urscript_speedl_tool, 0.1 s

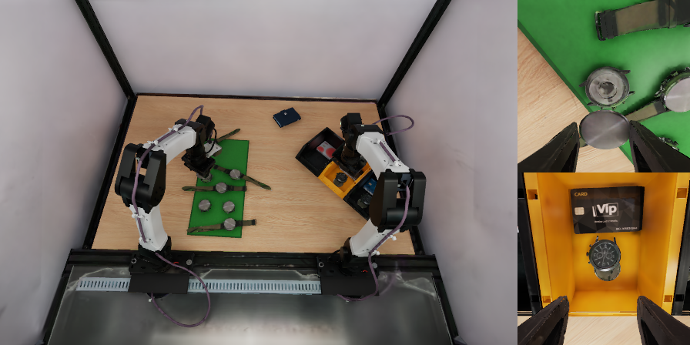R 339 863 524, 15 98 14, 69 0 -73, 53. L -180 910 521, -1 100 -1, 83 0 -56, 39. Camera 972, 3 87 50, 100 -3 0

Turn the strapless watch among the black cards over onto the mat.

speedl(in_tool([0.000, 0.000, 0.000, 0.01, 0.02, 0.00]), a=5) # right
rq_move(110) # right
speedl(in_tool([0.000, 0.000, 0.000, 0.00, 0.00, 0.00]), a=5) # left
rq_move(165) # left
